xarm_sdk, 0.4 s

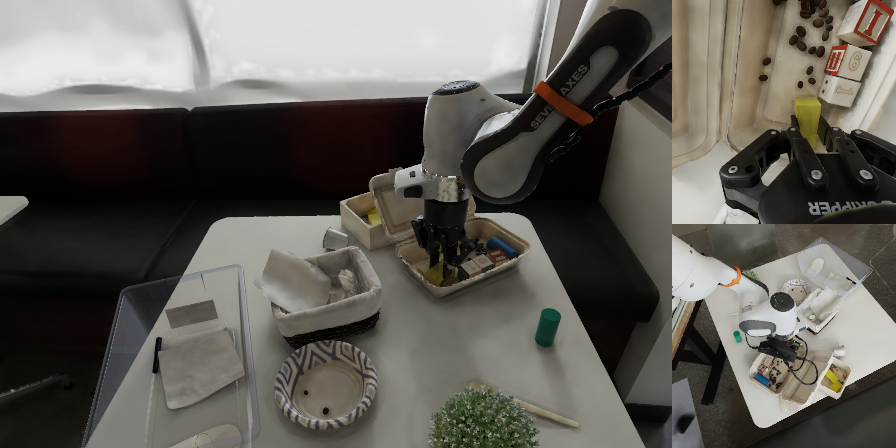R 563 -130 35, 0 0 -100, -98 19 0, 28. Camera 275 467 581, 56 -61 -56, -77 -64 -8
arm.set_servo_cartesian([563.1, -129.8, 35.0, -179.9, 0.2, -100.8])
arm.set_gripper_position(274)

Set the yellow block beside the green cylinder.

arm.set_servo_cartesian([548.1, -124.6, 118.4, -180.1, 0.3, -97.8])
arm.set_gripper_position(0)
